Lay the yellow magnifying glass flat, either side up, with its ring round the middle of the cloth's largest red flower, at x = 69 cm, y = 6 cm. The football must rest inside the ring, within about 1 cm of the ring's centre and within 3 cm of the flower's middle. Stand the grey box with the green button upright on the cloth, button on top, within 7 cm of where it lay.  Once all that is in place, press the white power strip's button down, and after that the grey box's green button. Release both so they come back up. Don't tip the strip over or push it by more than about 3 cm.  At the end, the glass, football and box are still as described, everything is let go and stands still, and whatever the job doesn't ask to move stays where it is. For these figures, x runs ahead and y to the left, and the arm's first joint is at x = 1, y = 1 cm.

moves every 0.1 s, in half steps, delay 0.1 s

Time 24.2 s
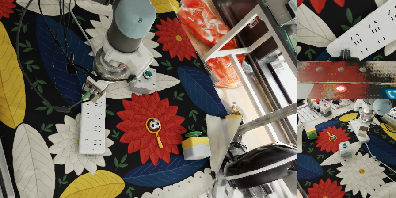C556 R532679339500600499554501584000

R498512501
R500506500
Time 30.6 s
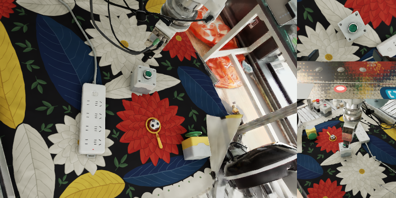C556 R566647369500600500554500584110

hold
hold
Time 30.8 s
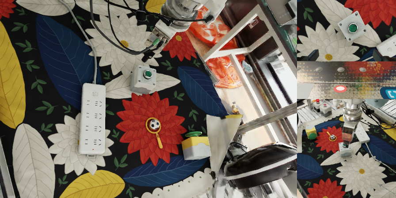C556 R566647369500600500554500584110

hold
hold
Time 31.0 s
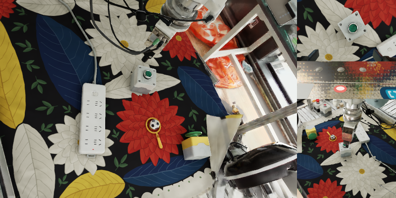C556 R566647369500600500554500584110

done
